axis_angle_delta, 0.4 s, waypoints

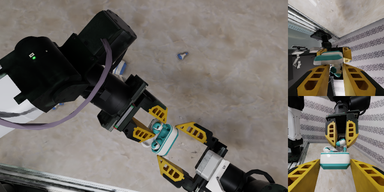R 195 -69 247, 36 93 4, 92 -36 18, 59. L 219 -34 276, -26 -77 -58, 85 -47 24, 22. Camera 154 -24 769, 23 4 -97, 19 -98 0

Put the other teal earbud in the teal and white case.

right position: 0.0 0.0 0.1; rotation: -0.11 -0.79 -0.60 0.1; gripper: 1.9
left position: -0.2 0.0 0.5; rotation: -0.77 -0.46 0.44 1.0; gripper: 1.9
